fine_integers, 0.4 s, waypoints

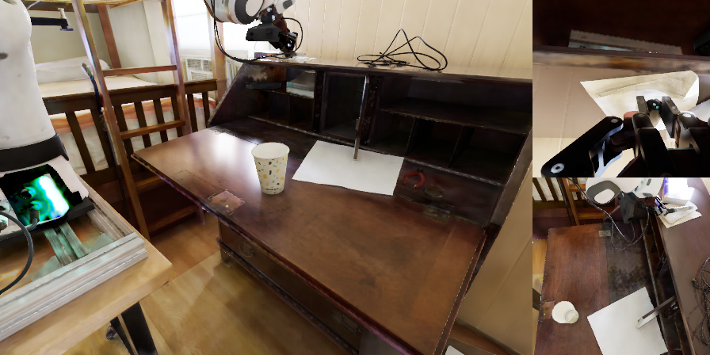R 855 40 282, 67 4 -74, -6 100 0, 20. Camera -34 -642 344, 65 59 -48, 67 -74 -1
85511,4042,28205,-732,24086,227,1970

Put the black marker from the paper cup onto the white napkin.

85681,4105,28105,-727,23891,286,0
